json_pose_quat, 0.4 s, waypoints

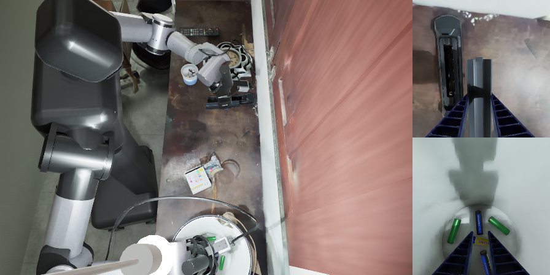R 279 -500 92, 46 5 -88, 23 -97 7, 26. L 453 81 72, 26 -5 -96, -10 -99 2, 35. Camera 251 -472 1117, 7 37 -93, 98 -19 0
{"right": {"position": [0.279, -0.500, 0.092], "rotation": [0.004, 0.963, 0.120, 0.241], "gripper": 0.026}, "left": {"position": [0.453, 0.081, 0.072], "rotation": [0.017, 0.990, -0.049, 0.134], "gripper": 0.035}}

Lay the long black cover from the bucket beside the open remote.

{"right": {"position": [0.280, -0.500, 0.085], "rotation": [0.004, 0.965, 0.114, 0.238], "gripper": 0.025}, "left": {"position": [0.455, 0.081, 0.068], "rotation": [0.007, 0.990, -0.050, 0.130], "gripper": 0.000}}
